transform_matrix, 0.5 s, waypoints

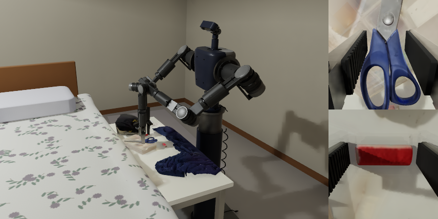R 430 -129 10, 0 1 -100, -92 -40 0, 63. L 484 24 50, 0 0 -100, -21 -98 0, 37. Camera 948 1676 879, -32 -88 -34, -94 34 0
right matrix: 0.399 -0.917 -0.001 0.430 -0.917 -0.399 0.012 -0.129 -0.012 -0.004 -1.000 0.010; gripper: 0.063
left matrix: 0.977 -0.211 0.004 0.484 -0.211 -0.977 0.002 0.024 0.003 -0.003 -1.000 0.050; gripper: 0.037

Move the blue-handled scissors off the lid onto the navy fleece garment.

right matrix: 0.403 -0.905 0.137 0.444 -0.915 -0.404 0.025 -0.095 0.033 -0.136 -0.990 0.069; gripper: 0.069
left matrix: 0.997 -0.071 -0.001 0.475 -0.071 -0.997 -0.004 0.062 -0.001 0.004 -1.000 0.105; gripper: 0.026
